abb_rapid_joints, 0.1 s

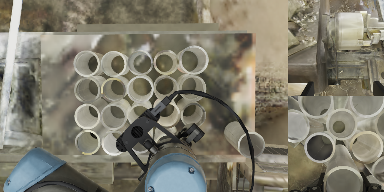R joints -124 -130 -59 -82 89 -79, 545 -822 186, 0 0 -100, 70 -71 0, 52. L joints -45 -54 -109 -86 72 41, 375 343 441, 48 -1 -88, -1 -100 0, 88. Camera 699 -793 1008, -7 2 -100, -1 -100 -2
T_ROB_R: MoveAbsJ [-124.3,-129.8,-58.9,-82.3,88.8,-79.5], vmax, fine, tool0;
T_ROB_R: g_MoveTo 51.5;
T_ROB_L: MoveAbsJ [-45.3,-54.3,-109.5,-85.7,71.7,41.3], vmax, fine, tool0;
T_ROB_L: g_MoveTo 87.5;

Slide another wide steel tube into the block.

T_ROB_R: MoveAbsJ [-124.3,-130.6,-61.5,-79.0,88.8,-79.4], vmax, fine, tool0;
T_ROB_R: g_MoveTo 36.8;
T_ROB_L: g_MoveTo 87.6;
